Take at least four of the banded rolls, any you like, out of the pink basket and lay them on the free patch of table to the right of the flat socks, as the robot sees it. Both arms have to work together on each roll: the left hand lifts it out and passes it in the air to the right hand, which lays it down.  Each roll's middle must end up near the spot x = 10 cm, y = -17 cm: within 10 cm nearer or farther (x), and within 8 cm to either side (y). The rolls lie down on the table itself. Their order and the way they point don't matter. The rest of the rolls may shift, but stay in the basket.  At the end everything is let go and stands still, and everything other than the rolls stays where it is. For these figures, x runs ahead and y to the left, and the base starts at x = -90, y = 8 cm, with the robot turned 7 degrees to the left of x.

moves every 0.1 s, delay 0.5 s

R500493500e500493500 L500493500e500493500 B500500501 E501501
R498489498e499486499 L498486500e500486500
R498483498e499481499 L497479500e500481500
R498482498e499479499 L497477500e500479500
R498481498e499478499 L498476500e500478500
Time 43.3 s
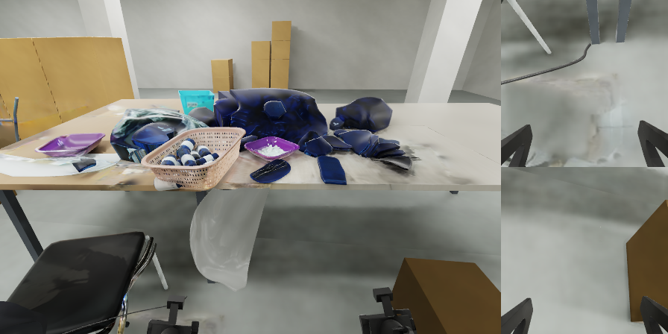C527 R595689371511558581598481500089e585661219 L444694367491561579599513501089e454662216 E500527

R498480498e499477499 L498476500e500477500
R498481498e499477499 L497476500e500477500
R498480499e499477500 L497476500e500477500
R499479499e499477500 L497476500e500477500
R498479499e499478500 L497476500e500477500
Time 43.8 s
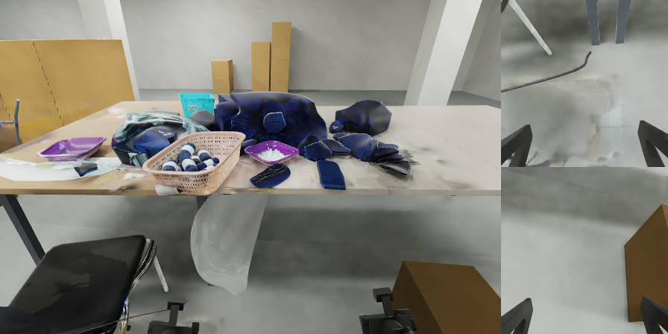C526 R594682367512558581598481499089e583655215 L444688364492562578599513500089e453656213 E500527

R498479499e499478500 L497477500e500478500
R499479500e499478500 L499477500e500478500
R499479500e499477500 L498477500e500477500
R499479499e499477500 L498476500e500477500
R499479499e500477499 L498476500e500477500
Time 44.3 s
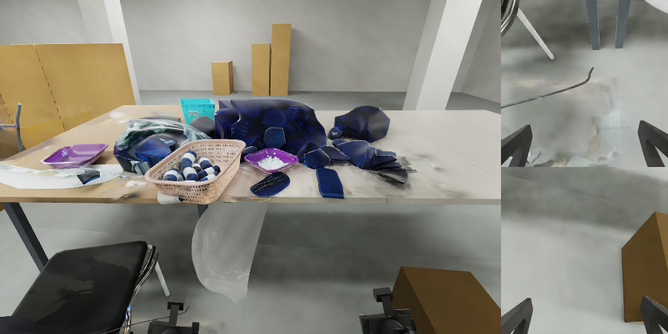C527 R597686366512558581598481499089e585659213 L447692363492561578599513500089e455660212 E500527

R499479499e500477500 L498477500e500477500
R499479499e499477500 L498477500e500477500
R498479499e499477500 L498477499e500477500
R498479499e499478500 L498476500e500477500
R499479500e499478500 L498477499e500478500
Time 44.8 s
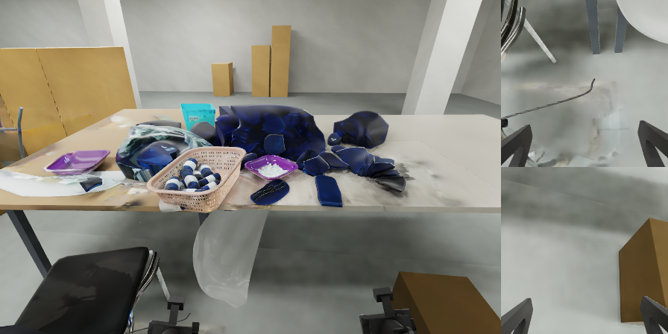C527 R591685366512558581598481499089e580658214 L441691364492561579599513500089e449659213 E500527

R499479500e499478500 L498477500e500477500
R499479499e499477500 L498477500e500477500
R499479499e499477499 L499477500e500477500
R498479499e500477500 L498477500e500477500
R499479499e500477500 L498477500e500477500
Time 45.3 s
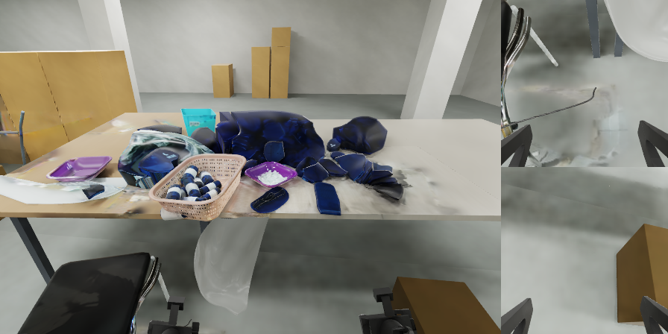C526 R593682365512558581598481499089e582656212 L443689362492561579599513500089e452656211 E500527

R499479499e499477499 L498477499e501477500
R499479499e499478500 L498476500e500477500
R498479500e499478500 L498477500e500478500
R498479499e499478500 L498477500e500477500
R499479499e499477500 L498477500e500477500
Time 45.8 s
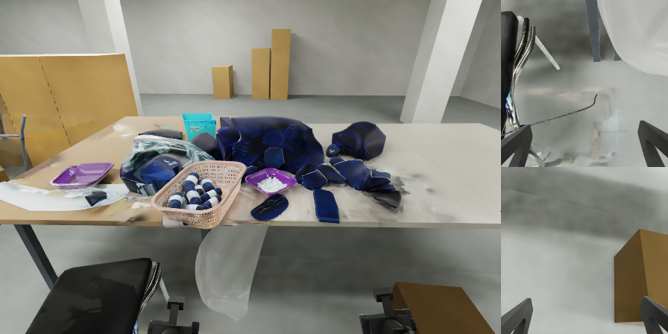C527 R590681369510558581598481501089e581655217 L440688364491561578599513502089e451655213 E500527

R499479499e499477499 L498477500e500477500
R499479500e499477500 L498477499e500477500
R498479500e499477500 L499477500e500477500
R498479499e500477500 L499478500e500477500
R499479499e500478499 L499478500e500477500
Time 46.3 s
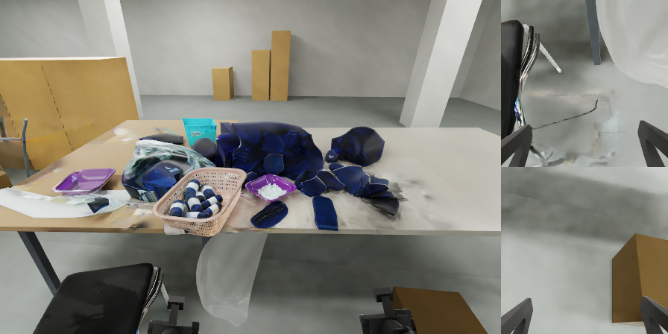C526 R597684369512558581598481498089e584657217 L447690368493561579599513499089e454657217 E500527

R499479499e499478500 L499477500e500478500
R499479499e499478500 L499477500e500478500
R499479499e499477500 L499477500e500477500
R499479499e499477500 L499477500e500477500
R498479499e499477500 L499477500e500477500
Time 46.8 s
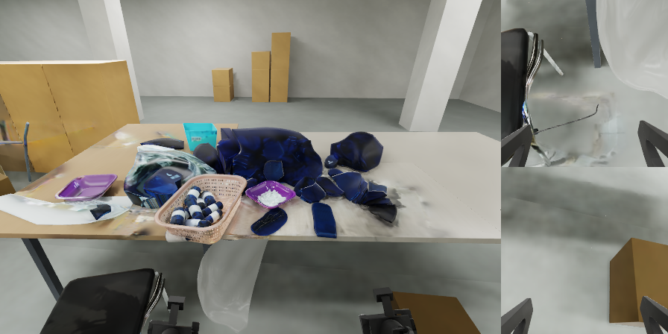C526 R593682367512558581598481499089e581655214 L443688365492561579599513500089e450656214 E500527

R499479500e499477500 L499477500e500477500
R499479500e499477500 L500477500e500477500
R499479499e500477500 L500477500e500477500
R498479499e500478499 L500477500e500477500
R498479499e499478500 L500477500e500478500
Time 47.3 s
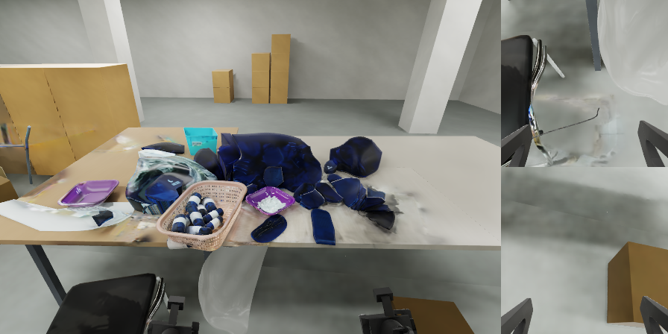C527 R591685371512558581598481499089e580659218 L441691368492561579599513500089e449659217 E500527

R499479499e499478500 L500477500e500477500
R499479499e499477500 L500477500e500477500
R499479499e499477500 L500477500e500477500
R499479500e499477500 L500477500e500477500
R499479500e500477500 L500477500e500477500
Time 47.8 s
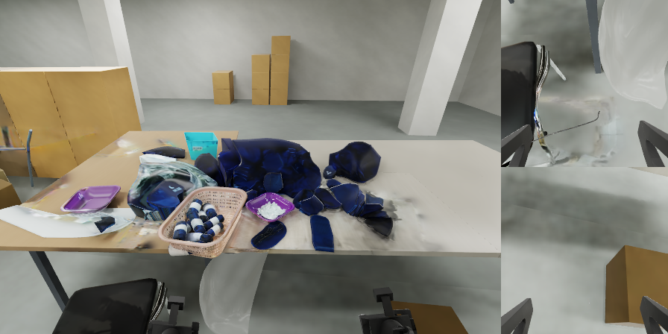C526 R597686369511558581598481499089e586659217 L446692366492561579599513501089e455659215 E500527

R499479499e500477500 L500477500e500477500
R499479499e500477499 L500478500e500477500
R499479499e499478500 L500478500e500478500
R499478500e499478500 L500477500e500478500
R499479500e499478500 L500477500e500477500
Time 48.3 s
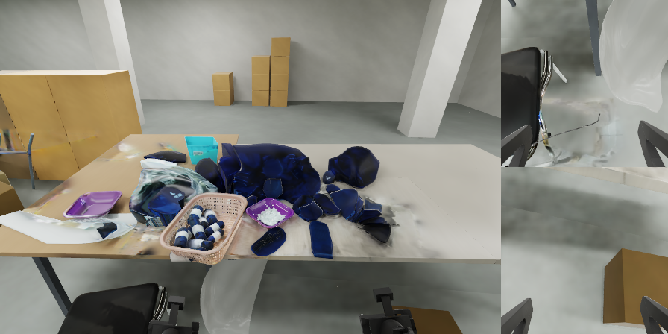C527 R593683365512558581598481499089e582657213 L443690363492561579599513500089e451657212 E500527

R499479499e500477500 L500478499e500477500
R500479499e500477499 L500477500e500477500
R500484499e500483500 L500484500e500483500
R499491500e499490500 L500491500e500490500
R499497500e499496500 L500496500e500496500
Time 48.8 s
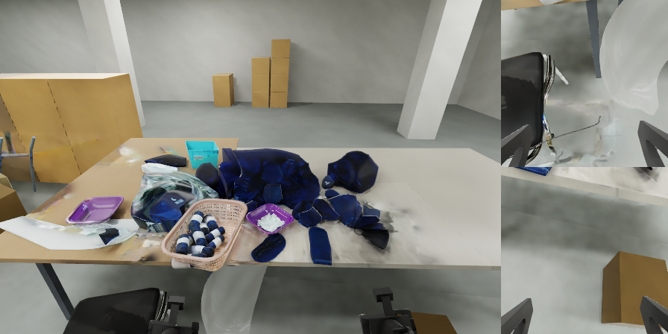C527 R593686368511558581598481500089e583660215 L443692364492561579599513501089e452660213 E500527

Re499497500 Le500497499
Re500498499 Le500498500
Re500498499 Le500498500
hold
hold
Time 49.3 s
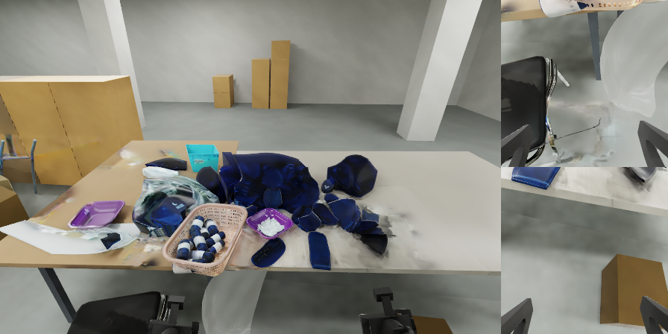C526 R594683367512558581598481499089e583657215 L444689365492561579599513500089e452657214 E500529

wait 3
E500653
E500653
E500610
E500536
hold
hold
R501492497498500503500 L503496501498503500500
R502485493496501506500 L506492502496507500500
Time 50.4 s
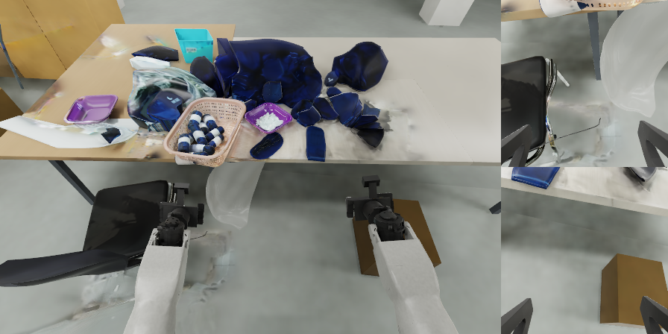C550 R588682366512558581598481499089e576655214 L437688364492561579599513500089e446655213 E500551

R503472490495502511489 L510485505494513500490
R504464488493502513489 L510479508493515500490
R502460486492501515484 L510475511492517501486
R502458487492502516491 L512474512492519501492
R505460484491501515490e640455504 L513473511492520501487
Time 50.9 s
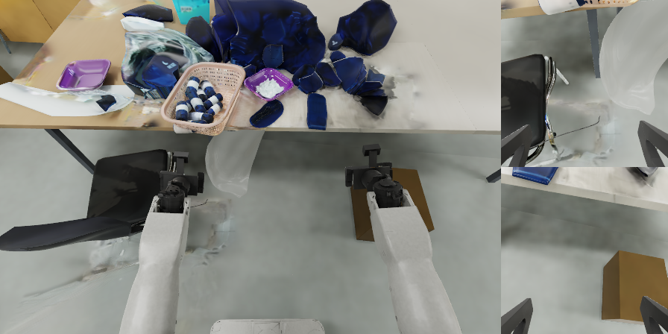C557 R590676363510561579599484500089e580650212 L441683361494563577599512498089e447650211 E500557

R515458479488502515495e637449506 L509473511491519501492
R512461479488501514495e622450506 L507475511491518501488
R506468479488500513500e606455507 L508476510490518501492e399428560
R505479482489500510500e591464508 L501474512494513502492e408434556
R507489485491500506500e578472508 L499478509494512502500e420442551
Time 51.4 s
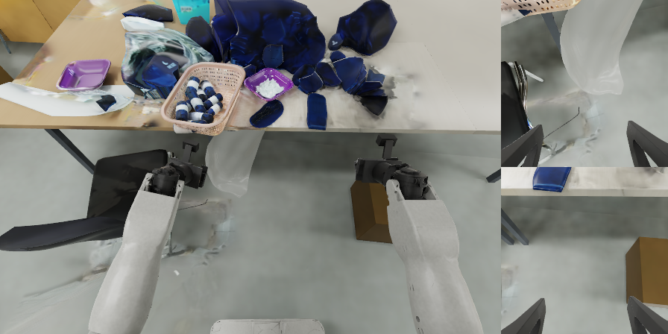C557 R589665359499568574600504498067e588648213 L451676363517574565594507467068e429645221 E500557

R505494488493500504500e565473507 L496483505494510502500e436448542
R504492492496500502500e553471506 L491483504495508502500e451452533
R506491497e535479505 L485484507498504503500e467465522
R506494500e517490503 L484486510e482481512
R503498502 L490494507
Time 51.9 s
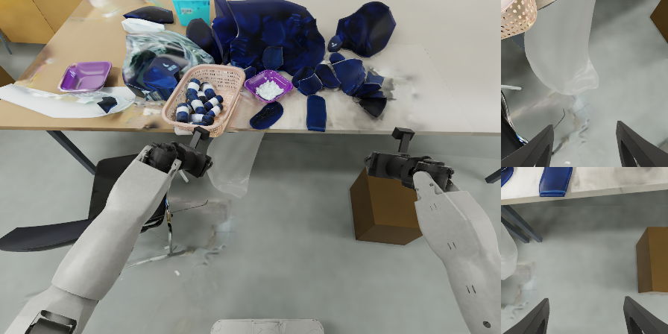C557 R594657356492572569599515496061e615640214 L461671367533580550583501444051e408632238 E500557

R497500501 L499503500
R498500501 L503507496
L501504499
L500502500
hold
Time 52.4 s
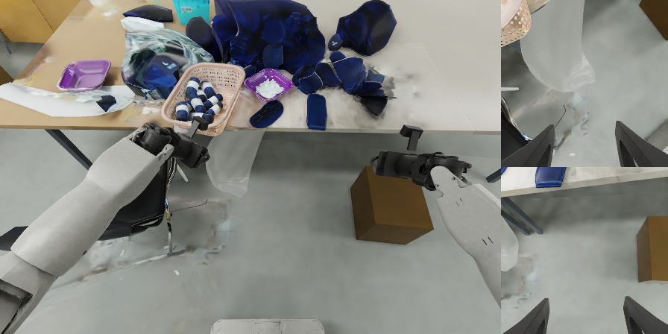C557 R594654353491575565599516495061e630631215 L457663368535583543578500437050e391617247 E500557

hold
hold
B505500500
B510500500
B515500500
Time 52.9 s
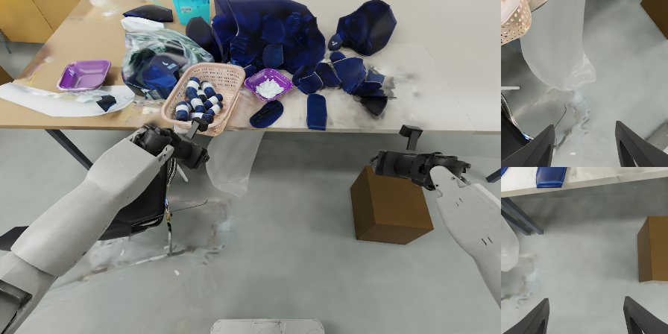C557 R594654353491575565598517495061e630631216 L457664367535584543578500437050e391617247 E500557

B518500500
B519500500
B520500500
B520500500
B520500500
B520500500
B519500500
B519500500
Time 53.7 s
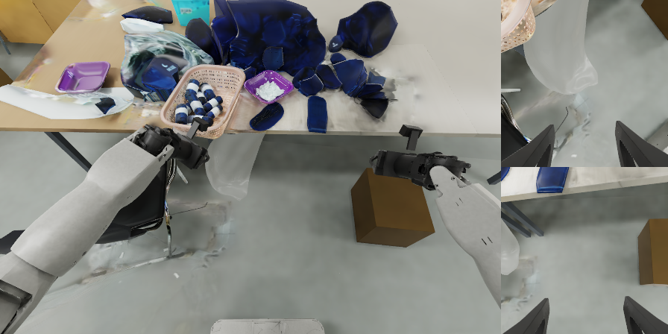C558 R596656352490575566598517495061e633632214 L460666365535583543578500437050e394619245 E500557

B519500500
B519500500
B520500500
B520500500
B520500500
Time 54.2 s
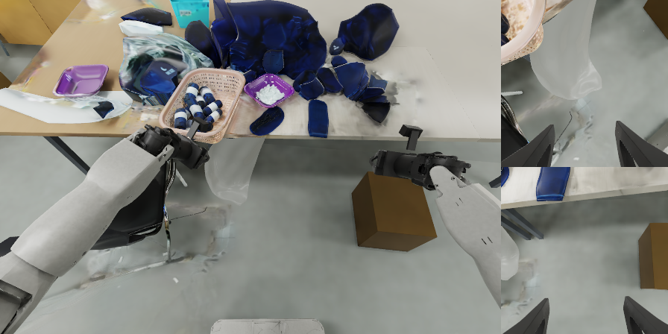C558 R590654351490575566598517495061e627631213 L454664364535583543578500437050e388617243 E500557

B520500500
B519500500
B519500500
B519500500
B519500500
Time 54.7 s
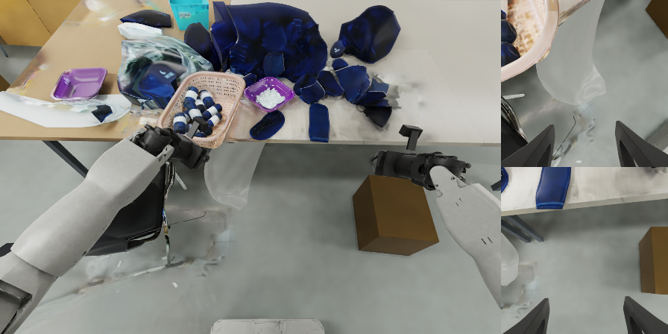C557 R599655354491575566598517494061e634632216 L463666369535583543577500437050e395619249 E500557

B520500500
B520500500
B520500500
B520500500
B519500500
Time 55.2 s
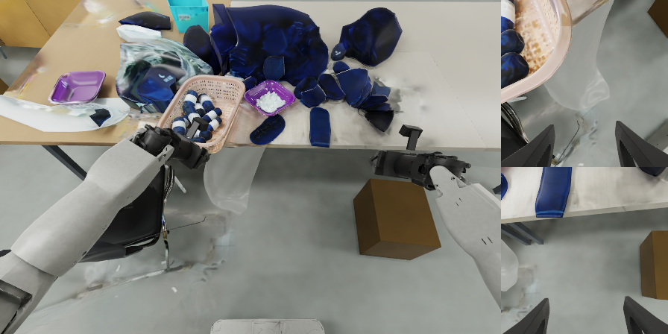C558 R593656352491575566598517495061e630632215 L457666366535583543578500437050e391619246 E500557

B519500500
B519500500
B519500501
B520500500
B520500500
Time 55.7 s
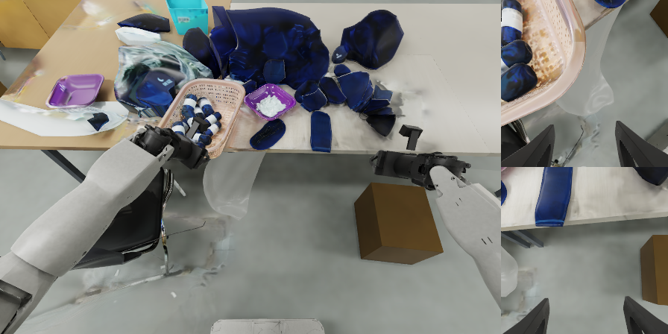C557 R593655358490575566598517496061e630632220 L456666370534583543578500438050e391619250 E500557

B520500500
B520500500
B520500500
B519500500
B519500500
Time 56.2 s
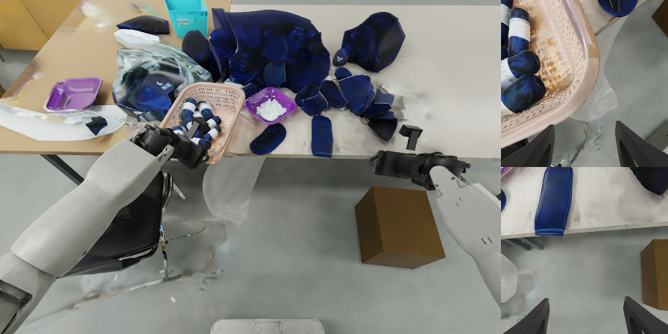C557 R593656355490575566598517496061e631632217 L457666368534583543578500438050e391619247 E500557

B519500500
B519500500
B520500500
B520500500
B520500500
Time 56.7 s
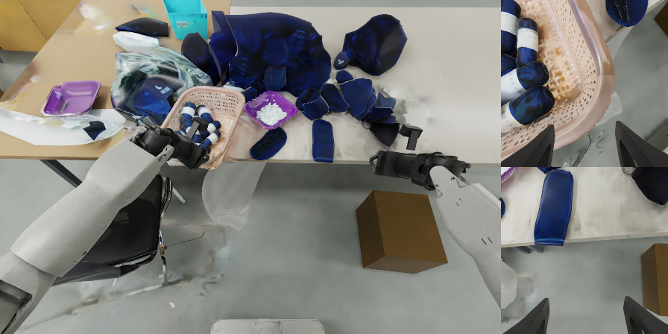C557 R597655357490575566598517495061e633631219 L461665370535583543578500437050e394618250 E500557

B520500500
B519500500
B519500500
B519500500
B519500500
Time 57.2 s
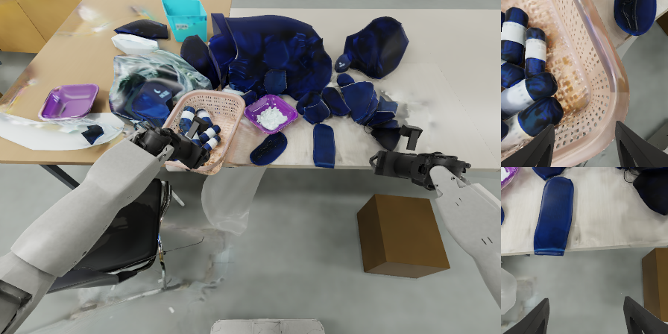C558 R595656360490575565598517496061e633632222 L459666372534583543578500438050e393619251 E500557

B520500500
B520500500
B520500500
B520500500
B519500500
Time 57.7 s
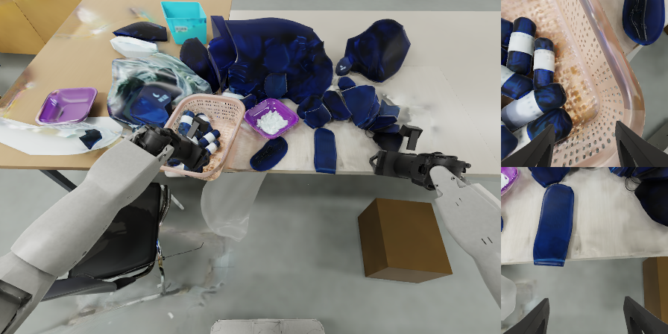C557 R597652353490575566598517496061e634629215 L461662365534583543578500438050e395616245 E500557

B519500500
B519500500
B519500500
B520500500
B520500500
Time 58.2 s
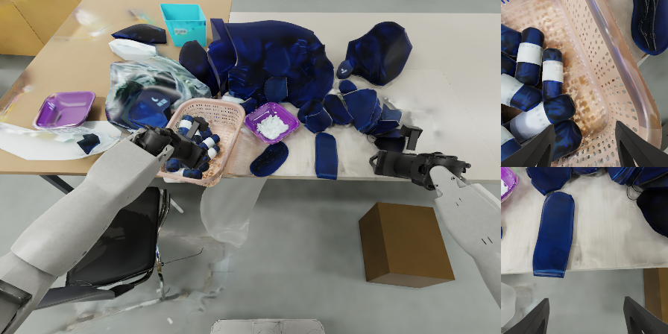C557 R593651356491575566598517494061e628628218 L457661370535583543577500437050e389614251 E500557

B520500500
B520500500
B519500500
B519500500
B519500500
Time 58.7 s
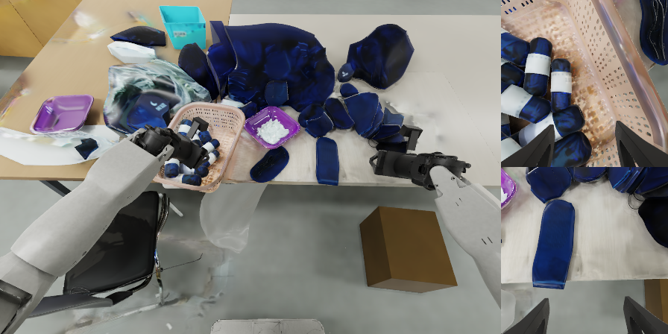C558 R591654355490575566598517496061e628630218 L455664368534583543578500438050e389617247 E500557

B520500500
B520500500
B520500500
B515500500
B509500500
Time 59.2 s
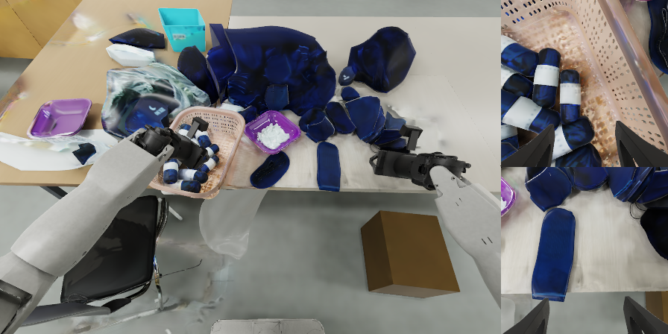C557 R599654353492575566598517493061e633631215 L463665369535583542577500436050e395618250 E500557

hold
hold
hold
hold
L503513504498500501500
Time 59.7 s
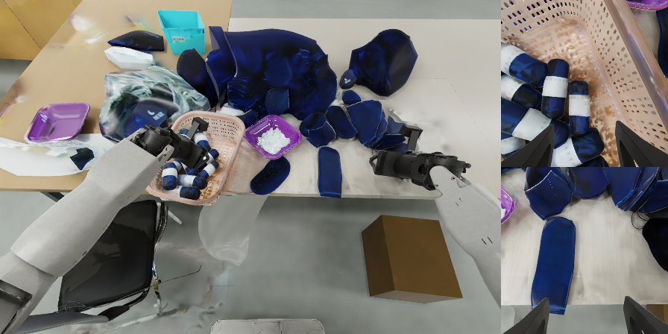C557 R597654354490575566598517495061e633630216 L460664367535583543578500437050e394617247 E500557

L505524508496500502500
Re521485505 L510539513494501504500
Re528479506 L514544518493501505500e523502532
R505500500e529477507 L512543519495500504500e522501531
R510495504 L510536519497500502500
L503527515
R494507497e521481506 L503524507
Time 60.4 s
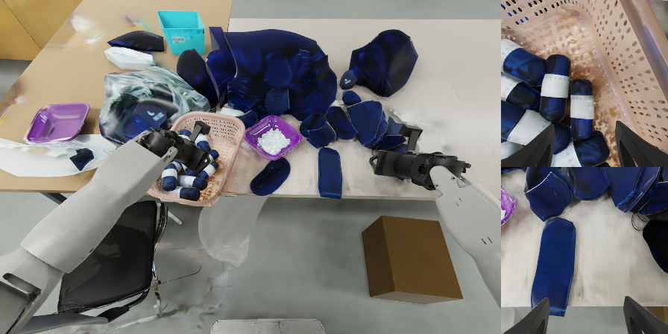C557 R596654354490575566598518495061e634630216 L461671368532586539578499437050e397618250 E500557

R496506497e525477507 L503520503
R506500499 L502520501
R511492506502501498500 L500514500499500501465e501499505
R498501500e508492504 L502506500500500501465e498497504
R493509495 L501499501500500500478
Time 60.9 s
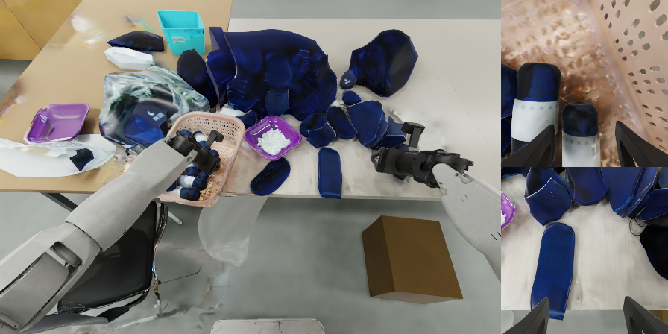C557 R596653354490574566598517495061e641624218 L465690375528590533577499437050e406619261 E500557

R498506496 L497499502501499500489
R503500501 L499501500500500500489
L499502500500500500489
R493502500500500504500
R488501502501499507500
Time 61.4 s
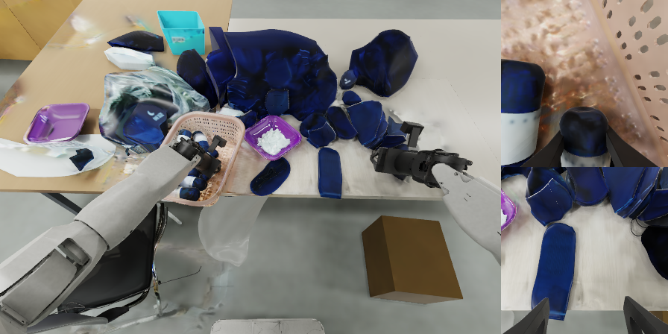C557 R596653354490575566599517496061e646619220 L467696375528590532577498436027e408620262 E500557

R479500504501498512500e501500504 L499487500
R473500506502497515500e499502505 L500473500
R469499508502496518500 L504457501498498494490
R468498509502497519500 L509446504498496487490e483487502
R464497510503497521500 L514446504497494482490e486489501
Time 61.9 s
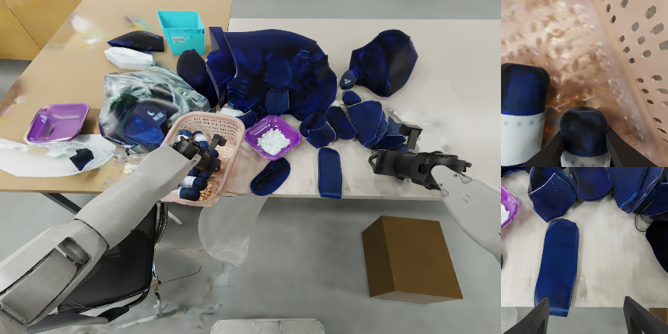C557 R595653354488574566598519496061e647618220 L467696375528590533577499436027e408619262 E500557

R460498509503496522500 L513451503496493481490
R462500508502496522500 L518458503496493481490
R463499510502497521500 L526469497494494480490
R463497510502497521500 L537479494493495479490e506507499
R462497510502496521500 L542481497494494479490
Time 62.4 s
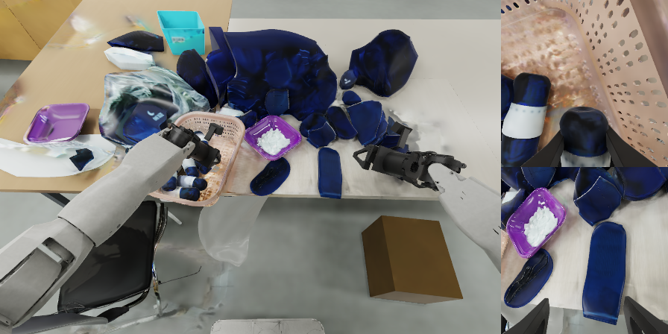C557 R581651357463564567588547504061e644620221 L470679375539587530579486440027e404617262 E500557

R462498509502496521500 L547484501495493479490
R463498510502497521500 L554489500495494478490e524519500
R466498509502497519500 L560497497494495478490e525517501
R470499508502498516500 L558498498494494479490
R481499506501499511500 L553493504496492479490
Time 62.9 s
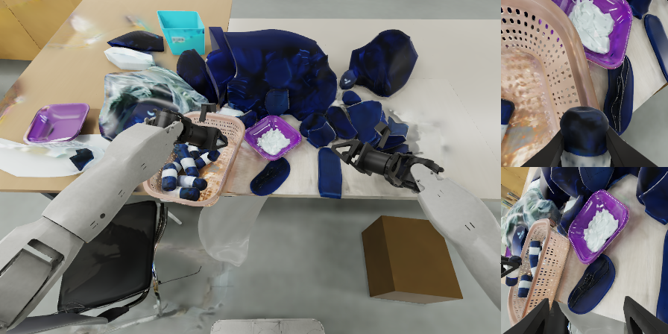C557 R562649361437542565564576512061e634629223 L480660376562572530575454453027e403616261 E500557

R488500504500499507500 L558493501495494477490e532519500
R492500503500499504500 L558496498494495479490e531516501
R495500503501499503500 L555496499494495480490
R496500502 L542492504497494483490
R497501501 L537494501497496486490
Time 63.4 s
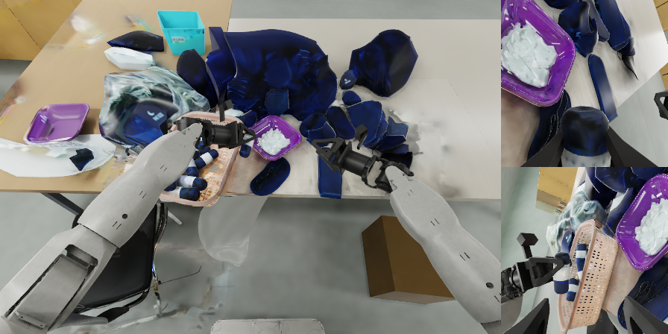C557 R547648364424518562537591518061e622636227 L504653378581548535558426466027e415625261 E500557

R498502500 L524498498498498491490
R498502500 L514497500499499494490
R498501500 L505500500e498499503
R499502500 Le495498503
hold
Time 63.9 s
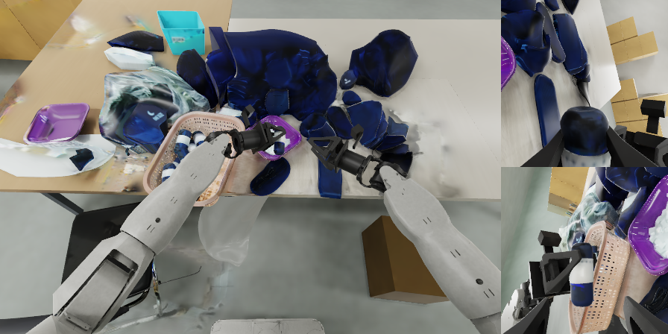C557 R545647365422512562530593519061e620637228 L528650379588523541534409477027e430633260 E500557

L498497503
L499497502
L500498501
hold
hold
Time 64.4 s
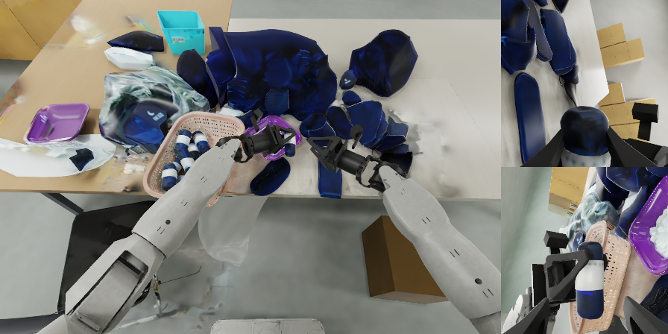C557 R544647365422512562530593519061e619637228 L534651377589517541528406480027e434634260 E500557

hold
hold
R488506501500501500500
R477510502501502500500
R464513502502502501491
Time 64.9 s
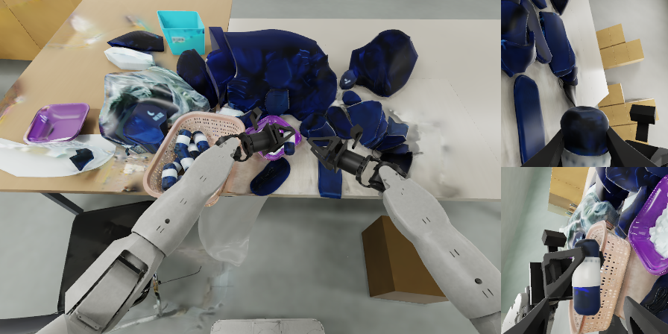C557 R544647365422512562530593519061e619637228 L534650378589517542527406479027e434634260 E500557

R461514501502501501491
R470509503501501501492
R479505505 Le494498503
R491501505501501500464 Le494498503
R498500503501501500466
R502500501500500500480
R502501500500500500488 L500502500
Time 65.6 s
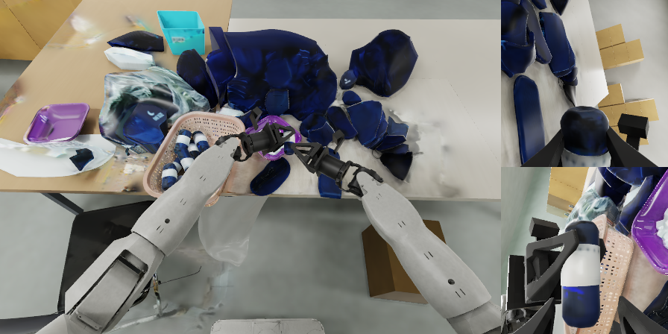C557 R531653365423512563531593520051e612641229 L534650378589517542527406479027e434634260 E500557

R502501500500500500488e497503498 L500502500
R503501501500501500488e497503498
R503501501 L500502500
L500503499
L500503499499500500516
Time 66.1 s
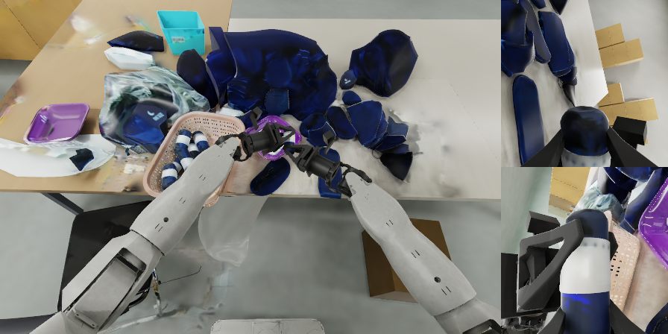C557 R526653366423511563531593521028e608642231 L534650378590517541527406479027e433633261 E500557

L499503500500500500516
L499502500500500500512
R497502498 L500502500
R497502498
R498501499
